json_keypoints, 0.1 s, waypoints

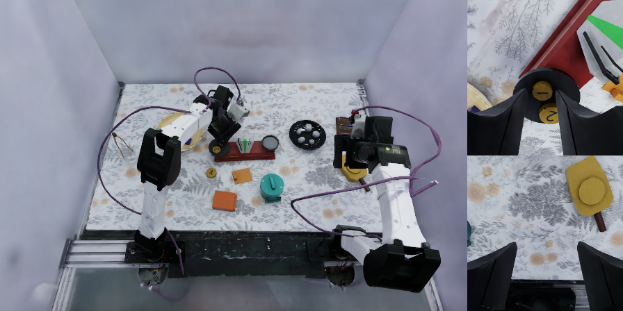R 245 -328 189, 56 -1 -83, -1 -100 0, 71. L 408 82 75, 21 -26 -94, -77 -63 0, 33. Camera -174 26 968, 50 1 -87, -1 -100 -2
{"right": {"points": [177.5, -327.1, 288.3, 245.3, -282.4, 188.9, 244.3, -373.2, 188.9]}, "left": {"points": [382.1, 112.8, 188.1, 387.4, 64.8, 75.0, 428.5, 98.6, 75.2]}}

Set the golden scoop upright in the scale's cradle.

{"right": {"points": [213.5, -370.6, 269.8, 261.5, -320.0, 162.1, 276.1, -409.8, 164.9]}, "left": {"points": [384.1, 119.6, 235.9, 388.9, 71.1, 123.0, 430.5, 105.3, 123.0]}}
